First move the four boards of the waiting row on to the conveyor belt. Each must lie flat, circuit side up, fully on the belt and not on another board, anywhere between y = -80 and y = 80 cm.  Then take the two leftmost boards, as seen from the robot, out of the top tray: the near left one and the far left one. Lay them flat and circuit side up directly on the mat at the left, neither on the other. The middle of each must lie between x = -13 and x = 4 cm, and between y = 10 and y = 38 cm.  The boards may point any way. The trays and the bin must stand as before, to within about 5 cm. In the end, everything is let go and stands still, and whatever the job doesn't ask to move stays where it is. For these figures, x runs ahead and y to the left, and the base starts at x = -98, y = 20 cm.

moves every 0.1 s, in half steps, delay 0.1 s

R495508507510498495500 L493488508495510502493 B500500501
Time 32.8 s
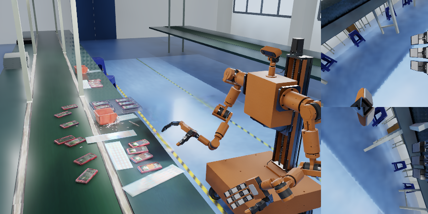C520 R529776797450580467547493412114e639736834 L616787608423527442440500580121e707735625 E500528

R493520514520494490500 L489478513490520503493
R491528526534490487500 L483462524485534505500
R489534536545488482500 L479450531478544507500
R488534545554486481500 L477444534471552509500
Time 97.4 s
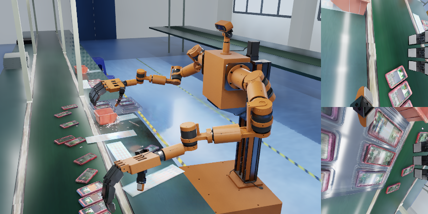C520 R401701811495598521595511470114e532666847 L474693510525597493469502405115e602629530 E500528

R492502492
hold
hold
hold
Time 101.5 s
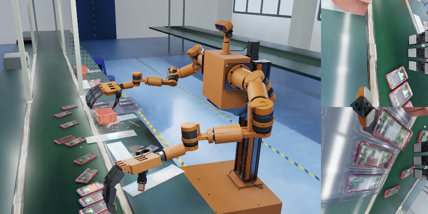C520 R395706808495598521595511471114e525666840 L475693510525597494469502405115e603629530 E500528

hold
hold
R500498500500500500472
R500498500500500500472
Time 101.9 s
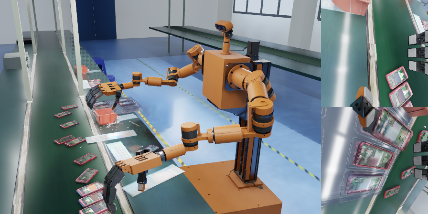C520 R395706808495598520595511471101e525666840 L475693510525597494469502405115e603629530 E500528

hold
hold
hold
hold
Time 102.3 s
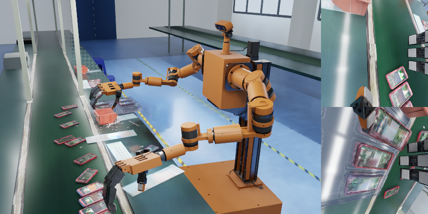C520 R395706808495598520595511471087e525666840 L475693510525597494469502405115e603629530 E500528

hold
R500486500
R500472500
R500456500
R500442502
R498444501
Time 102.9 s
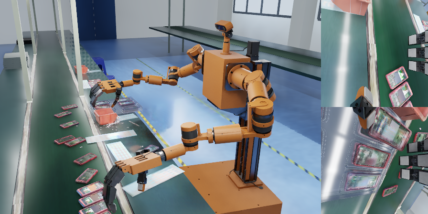C520 R396700807496598520595510471087e525665842 L475693510525597494469502405115e603629530 E500528

R497450503
R500474502
R500492502
hold
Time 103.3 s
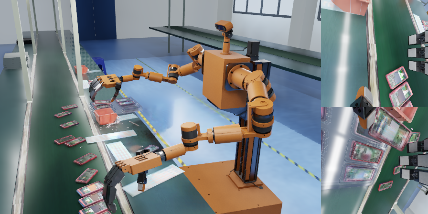C520 R396691807495598520595511471087e526662846 L475693510525597494469502405115e603629530 E500528

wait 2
R521498497500498498500
R542496496
R573494495501496496500
R599492489501494496500
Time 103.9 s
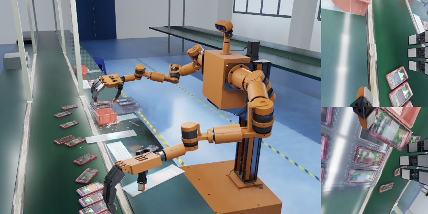C520 R402691806496598520596509472087e531662850 L475693510525597494469502405115e603629530 E500528

R612496497505494495500
R617498492503494495500
R612494488503494497500
R610490481503492495500
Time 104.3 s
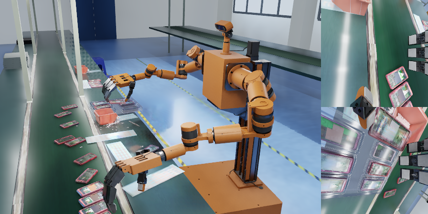C520 R426689803498598521597507477087e548658865 L475693510525597494469502405115e603629530 E500528

R594490469503490497500
R579496455503488497500
R556496431502484499500
R541498415502482500500
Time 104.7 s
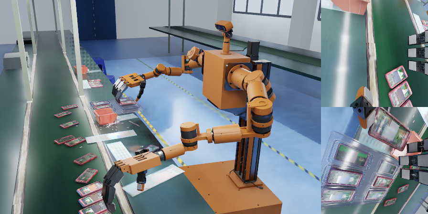C520 R445688796500598522599503485087e557652873 L474693511525597494468502405115e602629530 E500528

R526498399500480500500
R514498388502478500500
R513498384502476500500
R511498383500476502500
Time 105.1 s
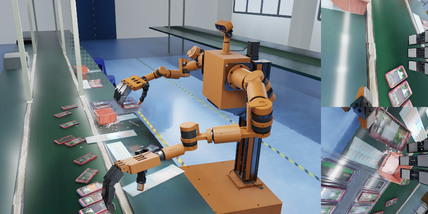C520 R451688774497597522600503500087e550658866 L474693511525597494468502405115e602629530 E500528

R514498380500478502500
R514498380500478500500
R516502380500480500500
R521506379500482500500
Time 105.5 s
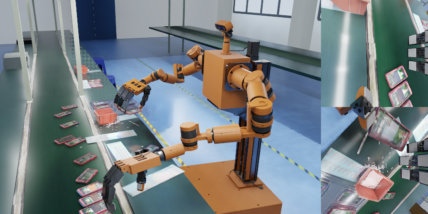C520 R454688749493597522599503517087e539666853 L474693510525597494468502405115e602629530 E500528

R522512384500486500500
R524516382500490500500
R526522383502494499500
R526522383502494499500
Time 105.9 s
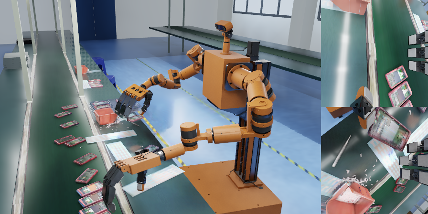C520 R459691724492597521597503525087e531673836 L474693510525597494469502405115e602629530 E500528

R526524385502494500500e485526408
R530524384502494500500
R529524386
R526526391502496499500
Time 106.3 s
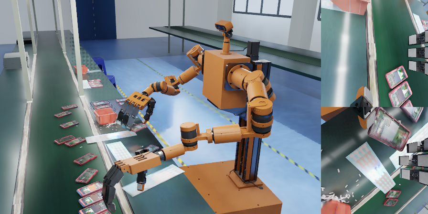C520 R464697700492597523596501529087e528679817 L474693510525597494469502405115e602629530 E500528

R523536419
R518548449
R511556470
R510560484
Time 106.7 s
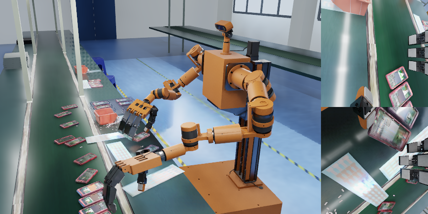C520 R468705684492597523595501531087e529682803 L475693510525597494469502405115e603629530 E500528

R508544492
R503528497
R500514498
hold
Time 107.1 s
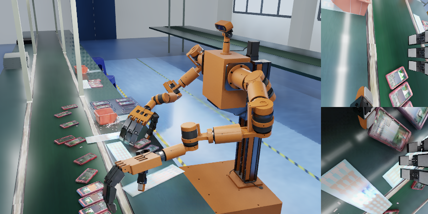C520 R469714683492597524595500531087e531683803 L475693510525597494469502405115e603629530 E500528

hold
hold
hold
R500498500500498500529
R502498500500498500529
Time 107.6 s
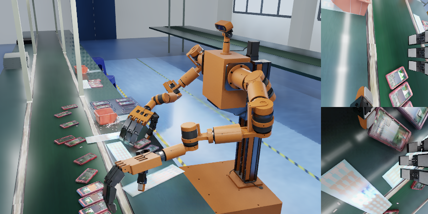C520 R469714683492597524595500531097e531682803 L475693510525597494469502405115e603629530 E500528

R502480500500500500508
R500462502
R493452519
R488450532
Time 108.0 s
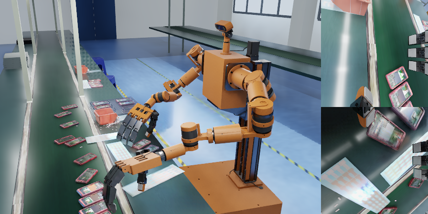C520 R469709683492597523595500531114e530682804 L475693510525597494469502405115e603629530 E500528

R476446566
R468442591
R463442600
R464440598
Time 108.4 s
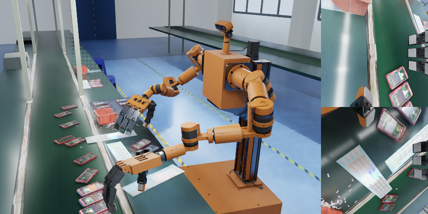C520 R464697698492597523595501531114e526678814 L475693510525597494469502405115e603629530 E500528

R470452579
R479464561
R488480532
R498494508
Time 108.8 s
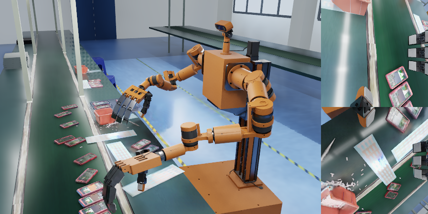C520 R458688713492597523595501531114e523672827 L474693510525597494469502405115e603629530 E500528

hold
hold
hold
hold
hold
